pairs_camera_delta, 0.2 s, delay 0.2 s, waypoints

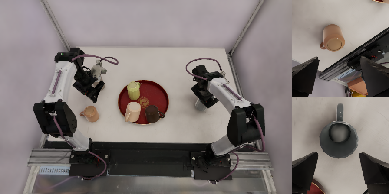R 310 13 953, 43 23 88, 50 75 -44, 87. L -280 -5 880, 24 46 85, 77 45 -46, 85. Camera 939, 0 -50 -86

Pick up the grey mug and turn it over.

R: position x=+3 y=+2 z=-1 rotation rx=-0.2 ry=+0.3 rz=+0.1 | L: position x=-1 y=+1 z=-1 rotation rx=+0.0 ry=-0.4 rz=+0.5 grip=+1
